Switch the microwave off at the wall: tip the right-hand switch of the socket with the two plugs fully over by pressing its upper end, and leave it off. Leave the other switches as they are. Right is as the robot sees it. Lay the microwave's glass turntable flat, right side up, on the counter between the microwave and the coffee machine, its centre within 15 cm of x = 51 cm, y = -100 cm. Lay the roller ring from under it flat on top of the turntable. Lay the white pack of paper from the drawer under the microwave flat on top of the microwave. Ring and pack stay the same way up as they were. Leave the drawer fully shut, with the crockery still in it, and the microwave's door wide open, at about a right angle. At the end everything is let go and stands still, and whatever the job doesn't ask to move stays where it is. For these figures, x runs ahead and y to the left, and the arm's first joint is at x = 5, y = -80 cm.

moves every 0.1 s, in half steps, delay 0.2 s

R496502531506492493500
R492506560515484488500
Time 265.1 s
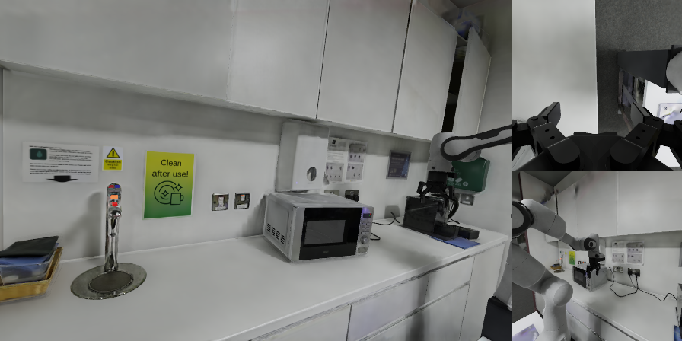C505 R715553534500600497551497414085e776466436

R491508567515486488500
R494508564515486488500
R497502567516482486500
R493504562514484486500
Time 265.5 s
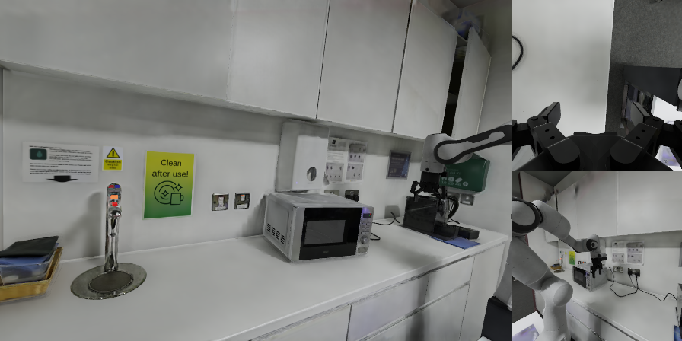C505 R713554545506600506559501419085e771463442

R492510565512486487500
R494506570517484487500
R494504564517486487500
R493508562515486488500
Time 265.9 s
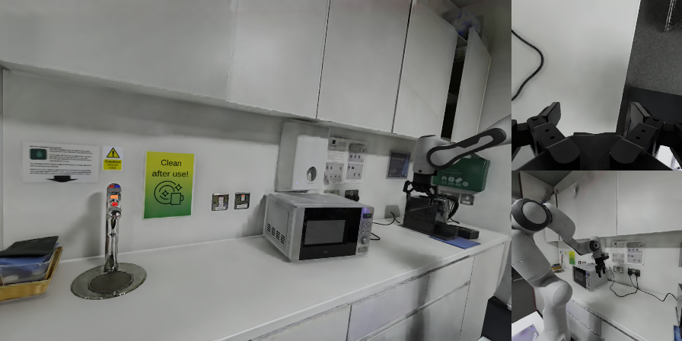C505 R712555556513598516567503426085e766461449

R493504569516484486500
R494504564515484488500
R492508565515486488500
R493506569517484489500
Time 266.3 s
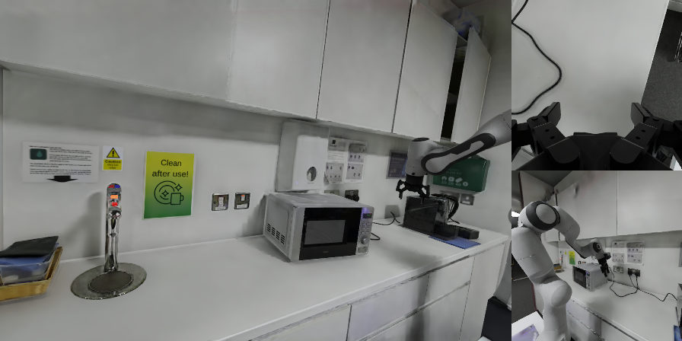C505 R710556571520593530577505436085e760459457

R492506567516484490500
R492508565514484491500
R493506569516484490500
R492506567516484490500
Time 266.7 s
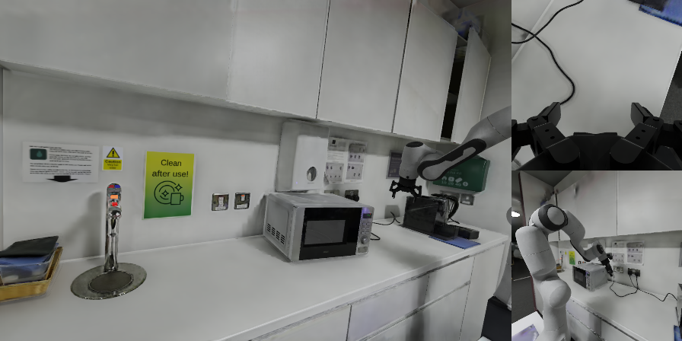C505 R708557584522588543584505446085e755459466

R491510569514484493500
R490508572514482493500
R491506569514482493500
R493510569515482495500
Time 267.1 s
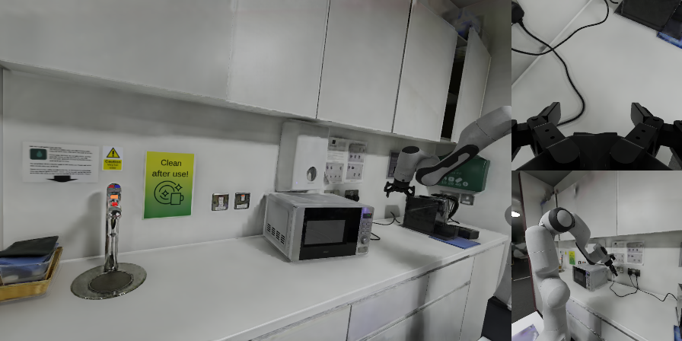C505 R707558597521581554591504458085e752460475

R489508570515482495500
R492510571513482495500
R491512574514482497500
R491508574514480497500
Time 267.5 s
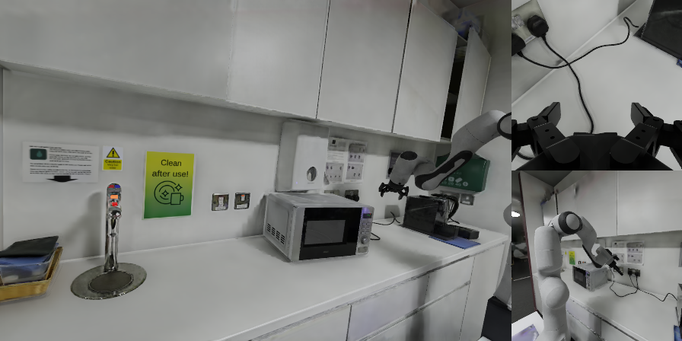C505 R705560611517575565596503471085e749462485

R492508571514480497500
R488510572513480500500
R488512572513478500500
R491512576513478500500
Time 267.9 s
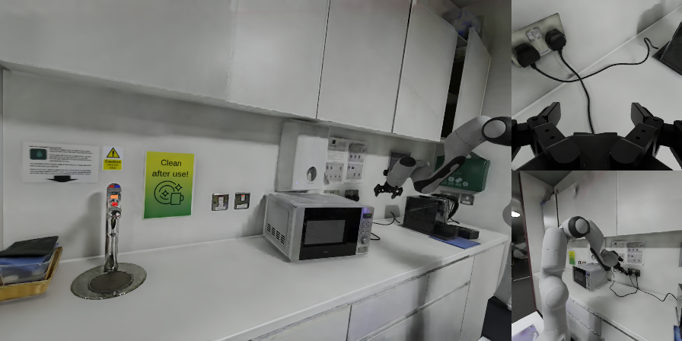C505 R703562624510569572599503484085e748465495

R490512576511478500500
R487510575511478500500
R487510575511476500500
R493508545509486501500
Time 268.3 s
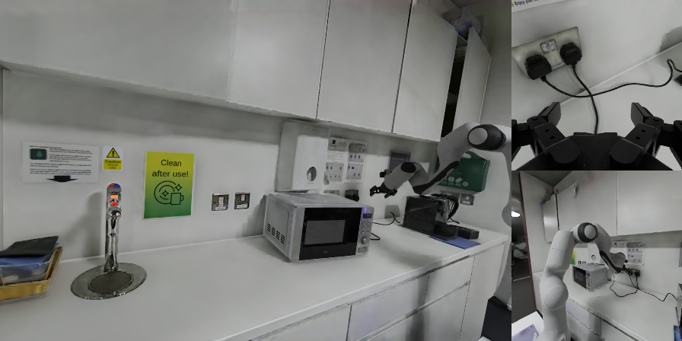C505 R701564640497562578600503502085e746472508

R494508547507486502500
R488506554511482500500
R488510572511478502500
R498514552507486502500
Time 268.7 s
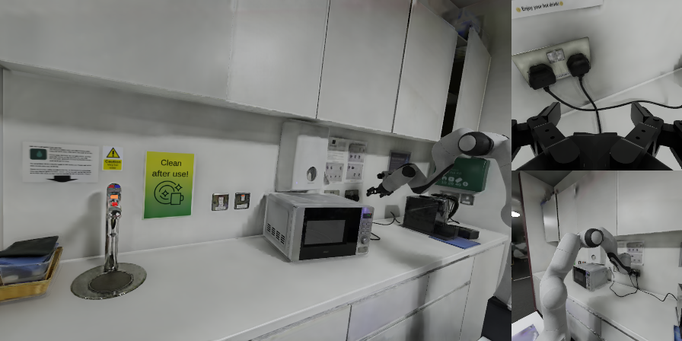C505 R699566651487557581599502514085e746479518

R492504535504488501500
R485498529506488500500
R494504536505490502500
R503512533503492501500
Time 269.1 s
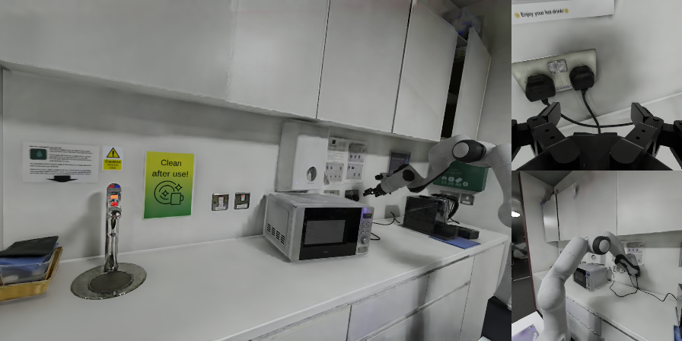C505 R697567660478552582597501525085e749488527

R494504524503492501500
R489498517503494501500
R497502516503494501500
R501504515
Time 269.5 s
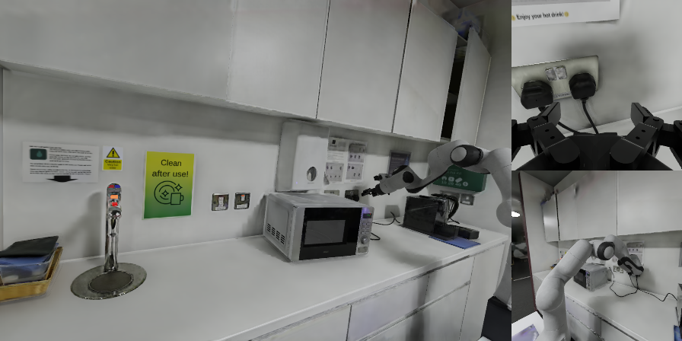C505 R696568666473550582595501530085e752494532

R500502517502494499500
R497504516
R497502510
R499502503
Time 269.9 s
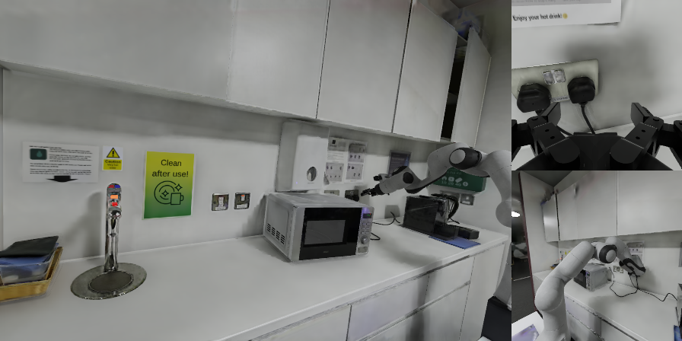C505 R696569669471549582594500534085e753498534

hold
hold
hold
hold
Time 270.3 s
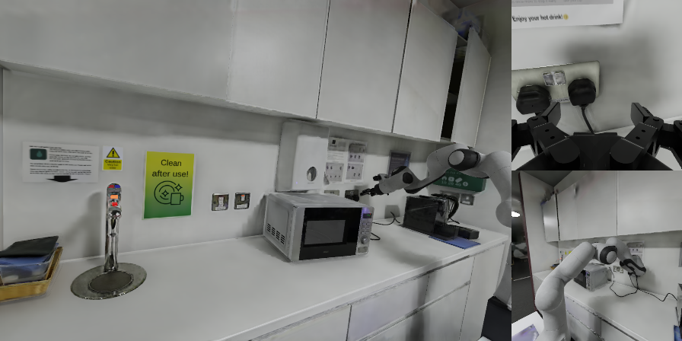C505 R696569670470549582594500534085e753500536

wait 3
R490502519505500502500
R480502537510500503500
R474506550510498505500
R475508549510498503500
R480498537505500502500
R482496526
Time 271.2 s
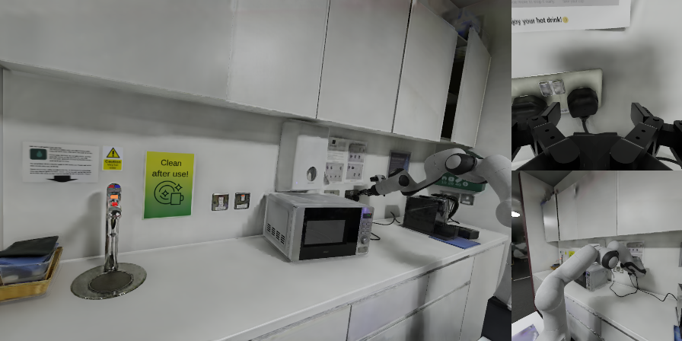C505 R692570676469544584594500534085e752506539

R484498521
R489500523
R497504514
R498502507
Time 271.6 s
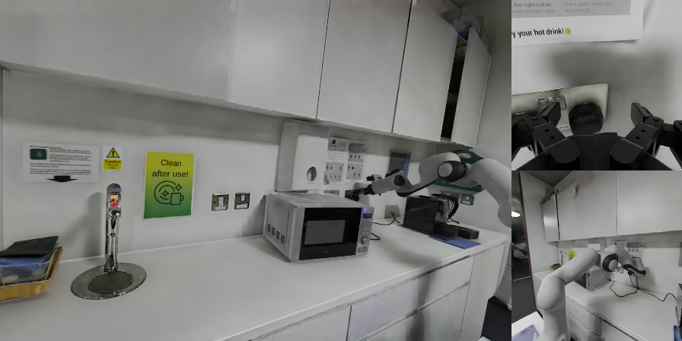C505 R689569681469543585594500534085e747513541

R517498481
R529496462497500499500
R533492452
R519496472
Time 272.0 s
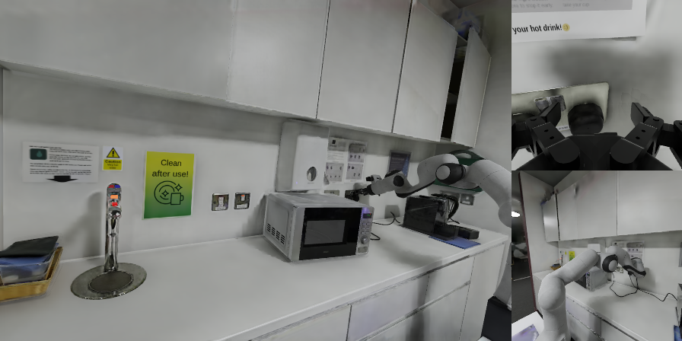C505 R689570680469543585594500534085e747514541

R508506482497500499500
R508506482
R514494480
R515492484
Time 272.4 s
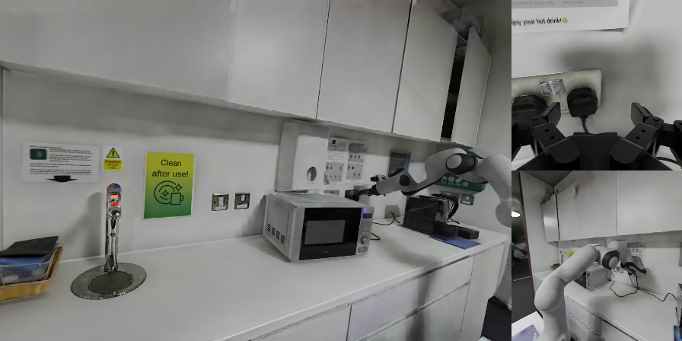C505 R693570674469546584594500535085e754505538

R510500486498502501500
R506502487
R508498486
R510496488
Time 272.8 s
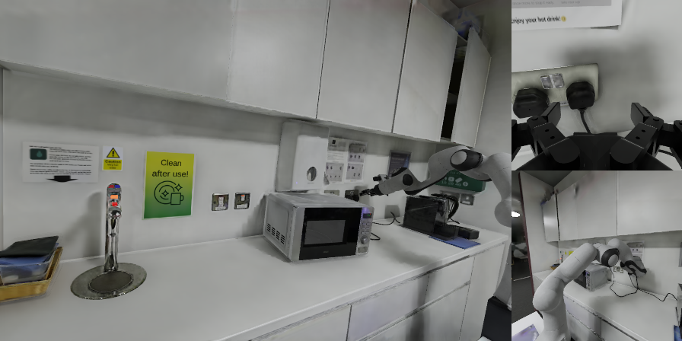C505 R696569671469547583594500535085e756501536

R509498490499500498500
R503498497
hold
hold
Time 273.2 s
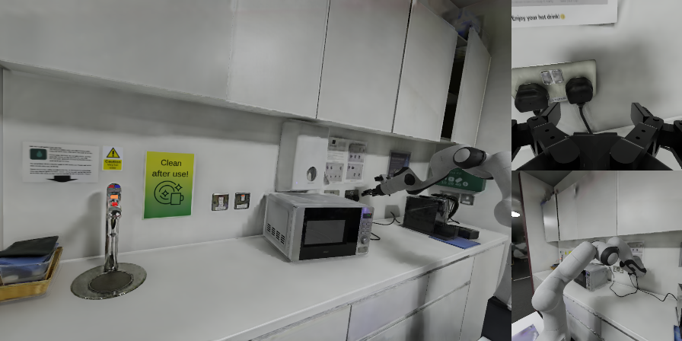C505 R697569669470547583594500534085e758498535

hold
hold
hold
hold
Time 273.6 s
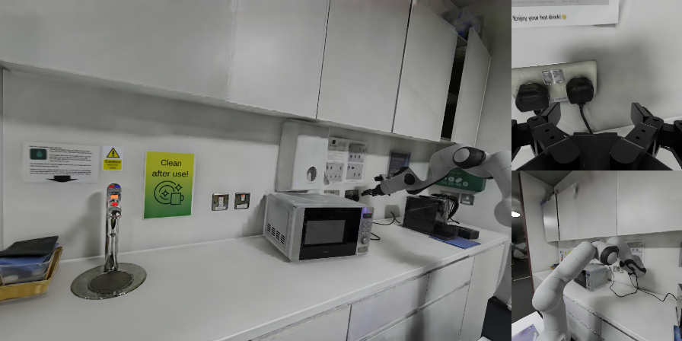C505 R697568669470547583594499534085e757497534

R495506470498500501460
R491510441496500499460
R493512422497502497460
R497502452499502498460
R495506453497502499460
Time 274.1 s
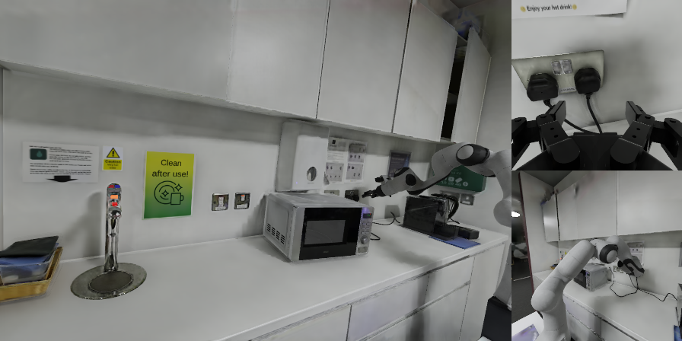C505 R696570663469549582594501535072e759495533

R496512444496500499460
R493514424496502499460e518458462
R497502450499502498464e518472474
R500508453499502498473
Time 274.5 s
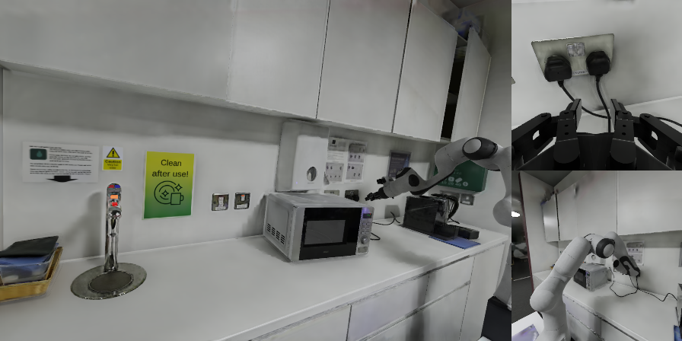C505 R694572650470552580594501534031e760487526

R498512443497500499482
R491512422497500497491
R494502449
R497504456497502499500
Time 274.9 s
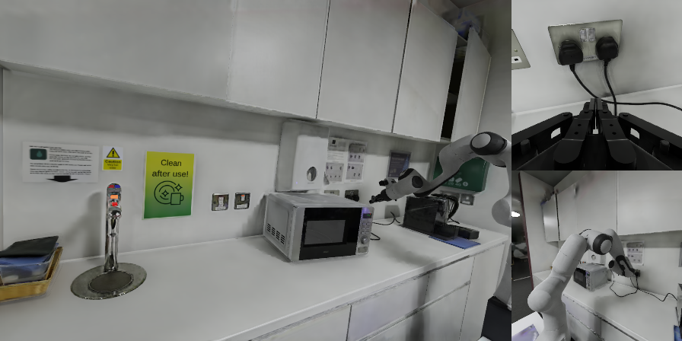C505 R693574639471554579594501534001e762481521

R497512446
R493516424495502498499
R497502450
R496504455
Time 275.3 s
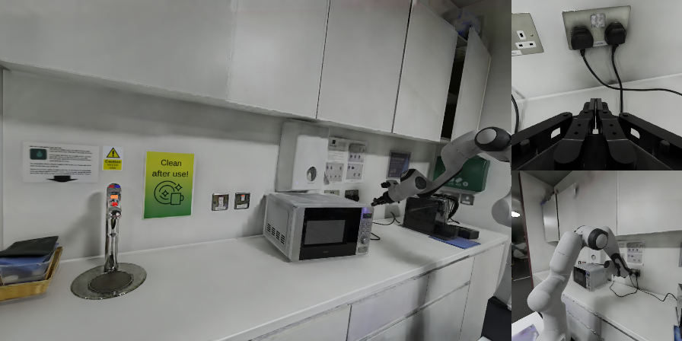C505 R691576627472556578594501533001e761476515

R497512446497502499499
R493516424495502498499
R495500451e495480468
R497502456
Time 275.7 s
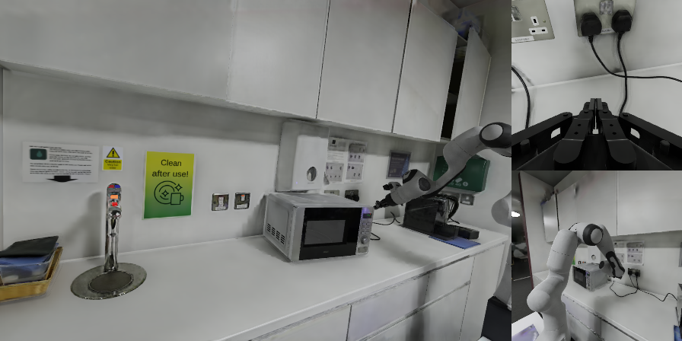C505 R690578616473558577595501533001e758472509

R500514447497502499499
R495518423495502498499
R492502450
R496502455
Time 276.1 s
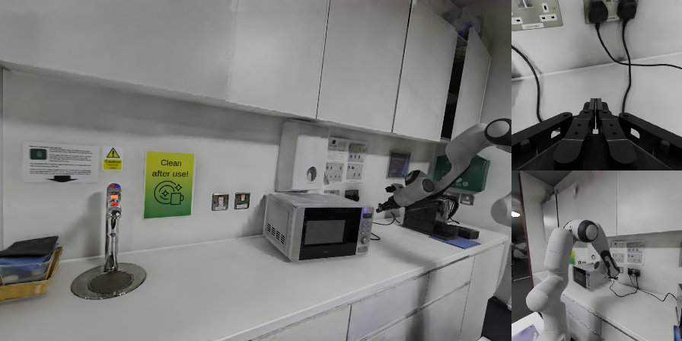C505 R688580605474560575595501532001e757468502

R498512448497502499499
R493516424495500498499
R493504451
R494504455499502498499
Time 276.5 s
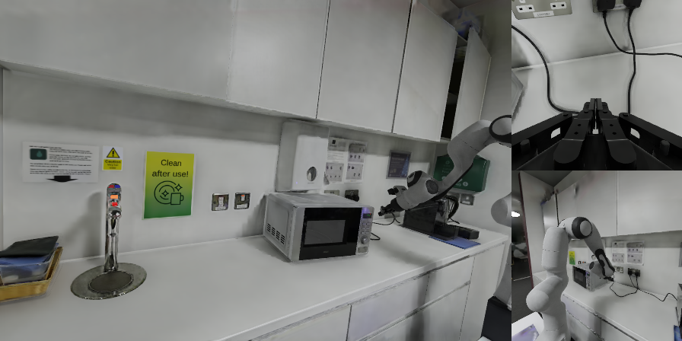C505 R686582593475562574595501532001e753465495

R496512448
R491516424497502497499
R493504451
R495504457
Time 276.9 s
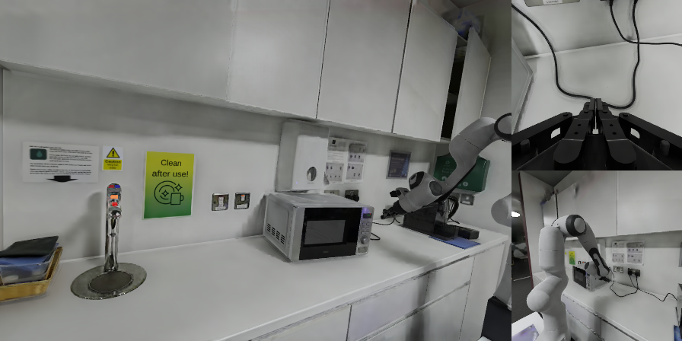C505 R684584582476564573595501531001e749463488

R494512449497502499499
R487516424
R491504452
R494504460499502498499
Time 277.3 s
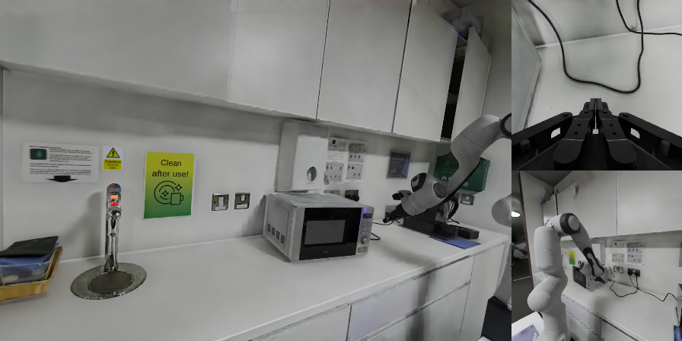C505 R682586571477565572595501530001e745461480

R493512451
R484514427
R489504453
R492506460500502500499
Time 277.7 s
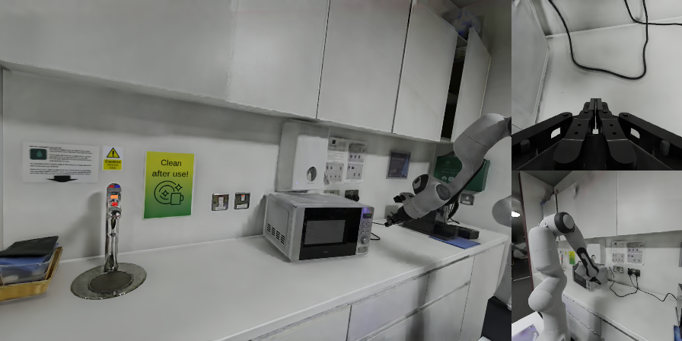C505 R679588560477567571595500530001e742461472

R488512455
R477514432499502498499
R472510429
R472508436504504499499e498502465
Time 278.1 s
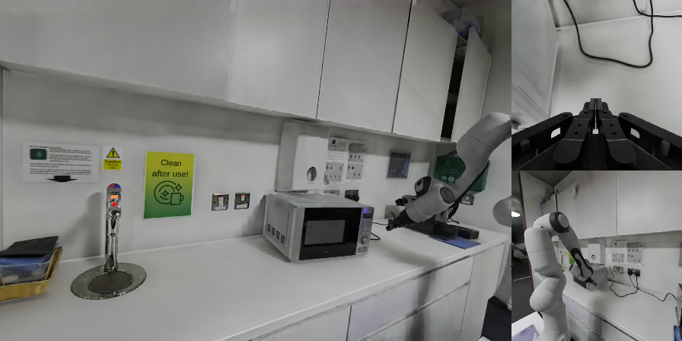C505 R676589552477568570596501530001e740461466

R472512442e503500484
R467512446504504499499
R461512446506504500499
R461510451506504500499
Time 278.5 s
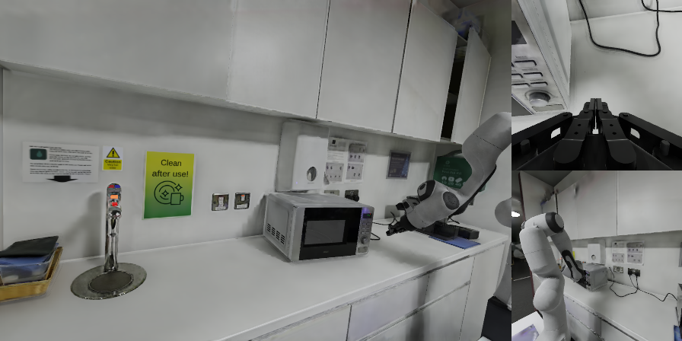C505 R669591536479566572596500528001e739461458

R475508467
R482506479502502499499
R482506479
R480506473504502501499
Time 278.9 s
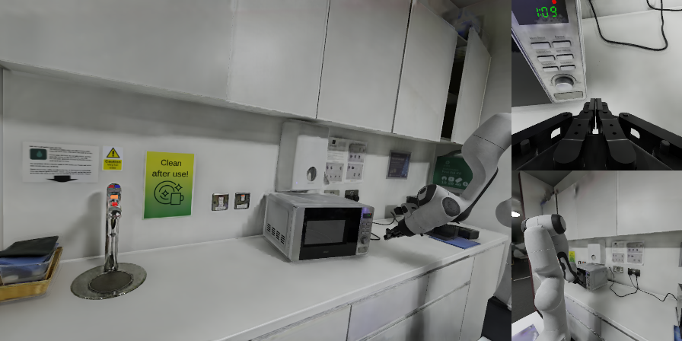C505 R661593527480564574596500526001e738461461

R485504482
R491504486
R491504488
R492502490
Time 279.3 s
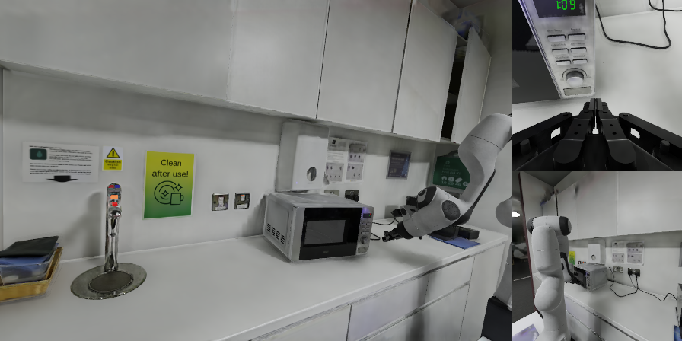C505 R657594522480563575597500526001e738461468

R493502488504502501499
R494502489
R494502489
R494500496
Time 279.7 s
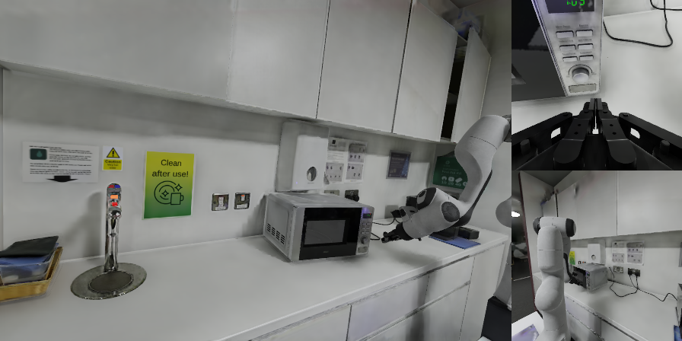C505 R656594520480562576597500525001e738462473

hold
hold
hold
hold
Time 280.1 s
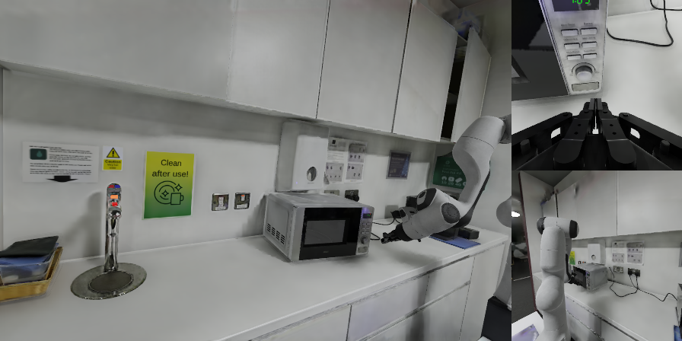C505 R654594519480562576597500525001e737463479

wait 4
R492526514504498501499
R485552529507494502499
R482574538505494502499
R486546533
R477526525508496504499
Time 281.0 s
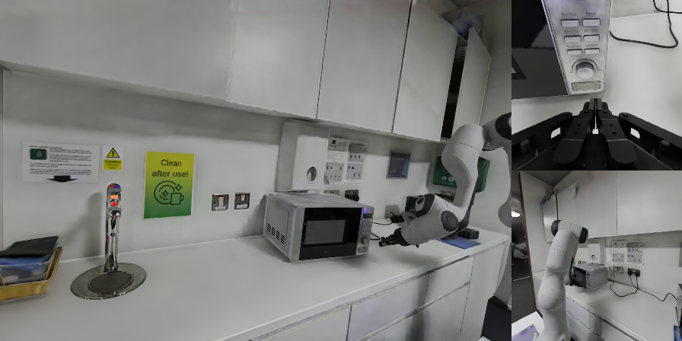C505 R653602522479559578596500527001e734468495

R476538522510496503499
R483560534510496503499
R487544528
R484512527
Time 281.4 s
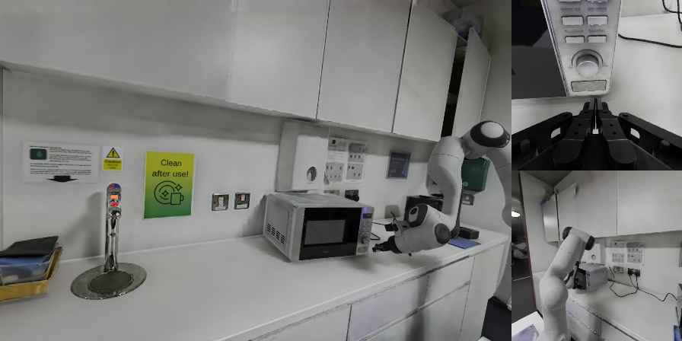C505 R650611528475555580595500530001e728478507

R482500526
R485508529
R490512525
R492504518
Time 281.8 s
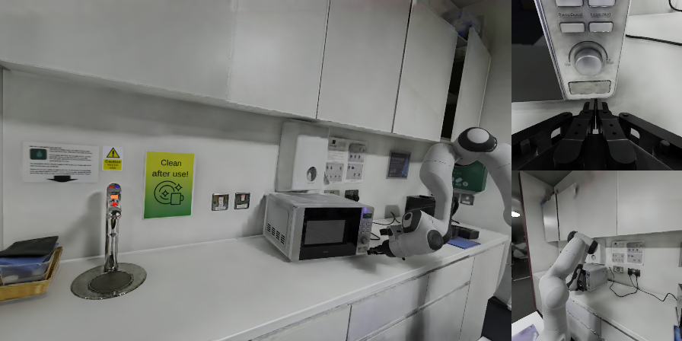C505 R648615533474553581595500531001e725483513

R491498516
R493498515
R493498515
R493498515
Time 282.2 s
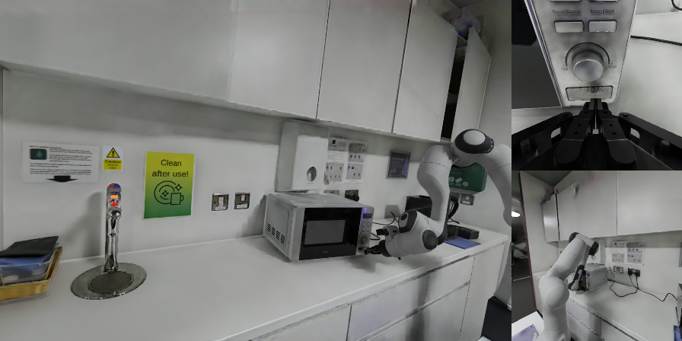C505 R646616537474553581595500531001e724485515

R493498515
R493498515
R494498513
R496498508
